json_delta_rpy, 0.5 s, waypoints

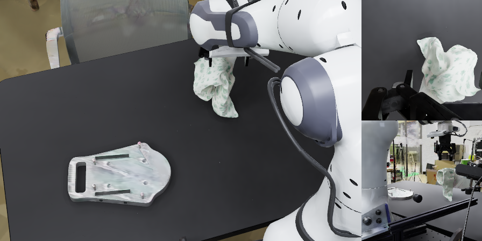R 550 33 259, 4 -4 -100, 20 98 -3, 89. Camera -267 341 1251, 56 -13 -82, -21 -98 0

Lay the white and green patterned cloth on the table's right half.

{"arm": {"position": {"x": 14.1, "y": 15.5, "z": -5.8}, "rotation": {"roll": 2.2, "pitch": 2.4, "yaw": -4.0}}}
